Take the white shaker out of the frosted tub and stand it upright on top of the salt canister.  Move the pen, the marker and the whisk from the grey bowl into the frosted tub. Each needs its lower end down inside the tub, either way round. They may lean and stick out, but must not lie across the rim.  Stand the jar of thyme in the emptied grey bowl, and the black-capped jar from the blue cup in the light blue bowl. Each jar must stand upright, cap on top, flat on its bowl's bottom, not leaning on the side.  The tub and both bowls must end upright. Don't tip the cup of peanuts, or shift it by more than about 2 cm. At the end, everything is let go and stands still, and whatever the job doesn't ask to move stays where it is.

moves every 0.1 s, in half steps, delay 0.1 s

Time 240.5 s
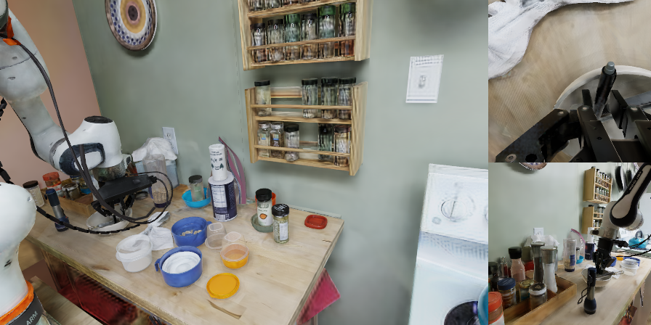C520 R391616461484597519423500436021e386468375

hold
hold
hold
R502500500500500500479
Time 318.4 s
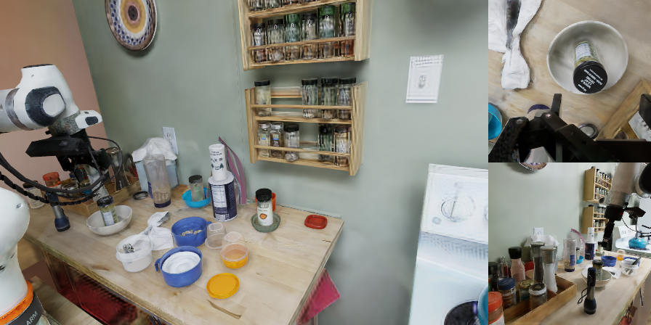C520 R382580458503597522401500515075e374466337

hold
hold
hold
hold
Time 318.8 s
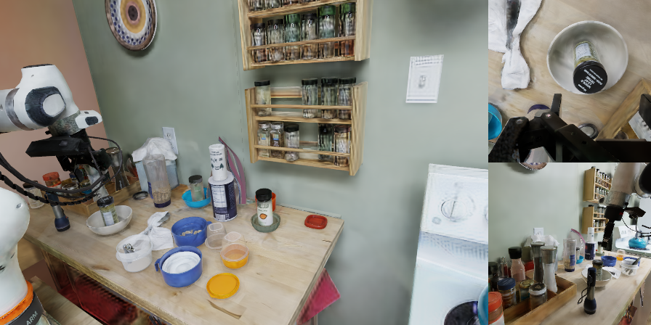C520 R382580458503597522401500515075e374466337

done
